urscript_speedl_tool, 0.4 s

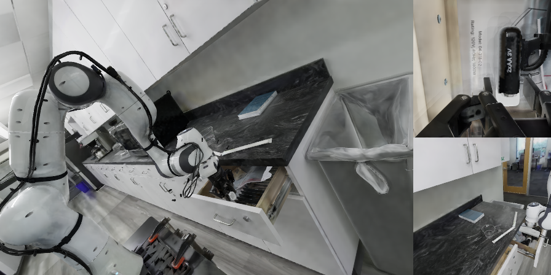R -198 511 714, 0 100 0, 70 0 71, 42. Camera 382, -19 30 93, 85 53 0

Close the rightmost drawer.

speedl(in_tool([0.000, -0.002, -0.098, 0.01, -0.01, -0.08]), a=5)
rq_move(132)
